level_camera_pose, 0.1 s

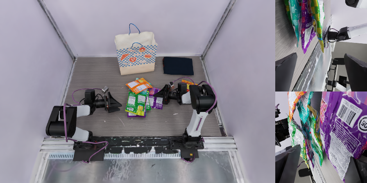R 123 931 482, -87 35 35, 34 94 -8, 69. L -139 866 383, 94 25 22, 27 -96 -8, 86. Camera 972, -2 87 50, 100 2 0
R531733370413535535534594492069 L465716346594525522527404492086

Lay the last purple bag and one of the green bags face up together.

R531733370413535535534594492070 L465719343595525519526403499087
